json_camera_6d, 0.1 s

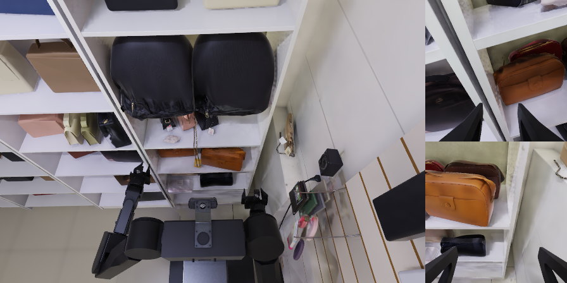R 210 257 1276, -1 -63 77, 100 -3 -1, 84. L -354 126 1289, 14 -72 68, 96 25 7, 35. Camera 1446, -2 -51 -86
{"right": {"position": [0.210, 0.257, 1.276], "rotation": [-0.032, -0.773, -0.633, 0.999, -0.033, -0.011], "gripper": 0.084}, "left": {"position": [-0.354, 0.126, 1.289], "rotation": [0.225, -0.651, -0.725, 0.965, 0.253, 0.072], "gripper": 0.035}}

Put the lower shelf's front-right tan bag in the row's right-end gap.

{"right": {"position": [0.210, 0.256, 1.276], "rotation": [-0.032, -0.773, -0.634, 0.999, -0.033, -0.010], "gripper": 0.085}, "left": {"position": [-0.321, 0.131, 1.302], "rotation": [0.232, -0.644, -0.730, 0.958, 0.281, 0.056], "gripper": 0.031}}
